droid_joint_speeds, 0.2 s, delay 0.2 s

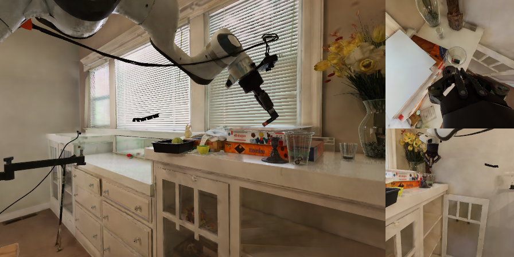R joints -8 35 10 -68 -35 126 -112, 831 -103 172, 40 -38 -83, -78 -62 -9, 13. Camera 199 -448 152, 62 79 -4, 79 -62 -1

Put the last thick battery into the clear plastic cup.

[-0.04, 0.13, 0.00, 0.16, -0.01, 0.04, -0.15, 1.00]
